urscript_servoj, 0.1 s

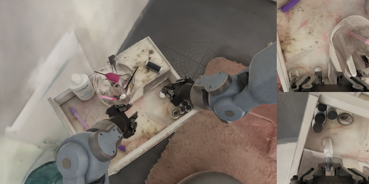R joints -150 -60 65 98 -54 -10 -30, 503 -149 77, 51 13 -85, -26 97 -1, 14. L joints 35 -73 2 -88 -146 -22 -71, 500 -22 135, 21 -53 -82, 96 -3 26, 23. Camera 366 63 876, 22 -17 -96, -61 -79 0
servoj([-2.6108, -1.0519, 1.1280, 1.7120, -0.9453, -0.1830, -0.5202]) # right
rq_move(220) # right
servoj([0.6088, -1.2657, 0.0406, -1.5423, -2.5447, -0.3889, -1.2391]) # left
rq_move(199) # left

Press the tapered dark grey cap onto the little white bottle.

servoj([-2.6350, -1.0629, 1.1276, 1.6883, -0.9516, -0.1903, -0.5085]) # right
rq_move(255) # right
servoj([0.5863, -1.2084, 0.1227, -1.5775, -2.4949, -0.3208, -1.2105]) # left
rq_move(202) # left
